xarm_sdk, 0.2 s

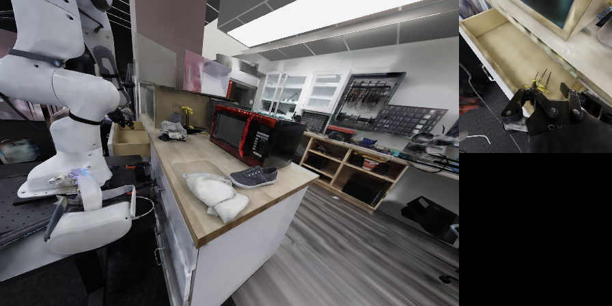R 462 -154 21, 45 -46 -77, -72 -70 0, 65. Camera -663 -128 317, 69 -62 -36, -60 -78 19
arm.set_servo_cartesian([462.3, -154.3, 21.3, 179.9, -39.7, -45.6])
arm.set_gripper_position(631)

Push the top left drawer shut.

arm.set_servo_cartesian([465.3, -126.4, 19.8, 180.8, -41.2, -48.9])
arm.set_gripper_position(250)
